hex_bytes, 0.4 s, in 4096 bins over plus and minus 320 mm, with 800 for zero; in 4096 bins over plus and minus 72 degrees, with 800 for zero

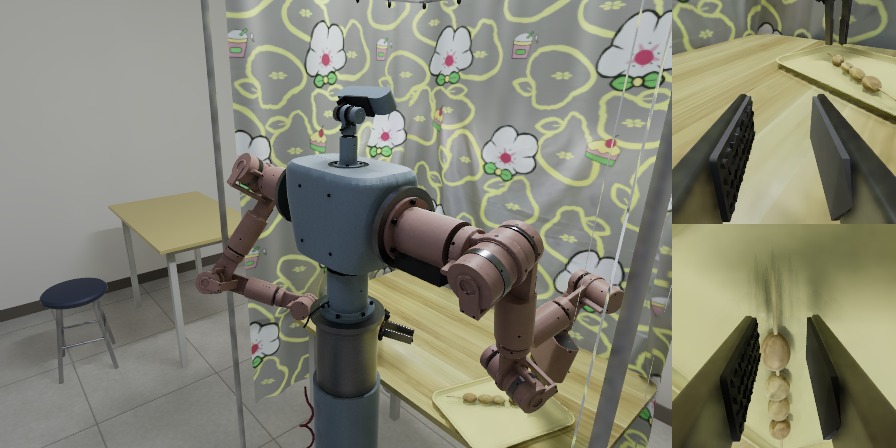R 506 782 947, -20 98 1, -9 0 -100, 24. L 218 751 1155, 94 19 -28, -29 1 -96, 30. Camera 834, 0 33 95, 100 0 0

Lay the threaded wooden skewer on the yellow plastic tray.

7DC7F1757800800800B43800800800800800800A0C
